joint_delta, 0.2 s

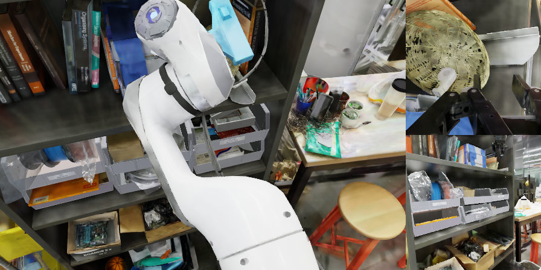R joints 18 -36 -16 -110 -40 107 -87, 459 -165 888, 50 -47 -72, -85 -13 -51, 43. Camera -108 35 1329, 63 -18 -75, -28 -96 0

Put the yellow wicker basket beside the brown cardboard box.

R500501495493498510502501
